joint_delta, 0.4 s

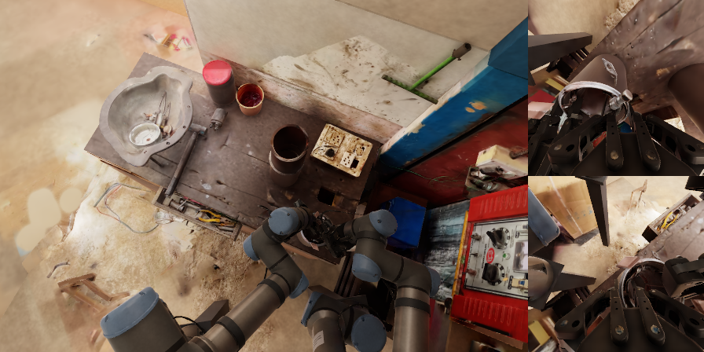R joints 60 -112 135 -95 -71 -144, 302 -230 147, -8 43 -90, 95 32 7, 24. L joints 29 -72 109 -152 -98 -173, 400 -214 148, 9 -43 -90, 94 33 -7, 25. Camera 291 -17 1248, 26 -4 -97, -15 -99 0

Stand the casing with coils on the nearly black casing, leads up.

R520531478493501494476 L509501492493505490475
